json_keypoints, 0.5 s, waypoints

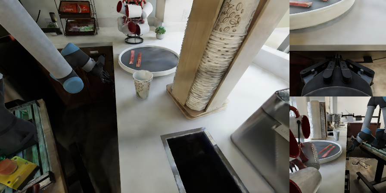R 503 80 -57, 55 -28 -79, -45 -90 0, 1. Camera 271 -527 403, 47 56 -68, 78 -63 2
{"arm": {"points": [437.2, 112.8, 37.5, 507.9, 89.1, -57.1, 498.4, 70.0, -57.0]}}

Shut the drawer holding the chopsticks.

{"arm": {"points": [418.0, 122.0, 55.5, 503.9, 128.0, -39.1, 464.5, 49.1, -38.7]}}
